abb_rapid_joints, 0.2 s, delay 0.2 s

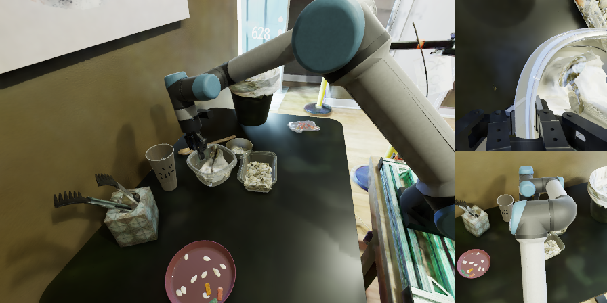R joints -193 -41 67 -101 -87 102, 719 -16 115, -24 11 -96, -87 42 27, 8. Camera 342 555 627, 33 -73 -60, -92 -38 -6
MoveAbsJ [-193.1,-41.2,67.0,-100.6,-86.8,102.1], vmax, fine, tool0;
g_MoveTo 7.8;

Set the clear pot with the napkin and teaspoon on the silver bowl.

MoveAbsJ [-193.1,-43.1,65.3,-97.4,-86.8,102.1], vmax, fine, tool0;
g_MoveTo 0.1;
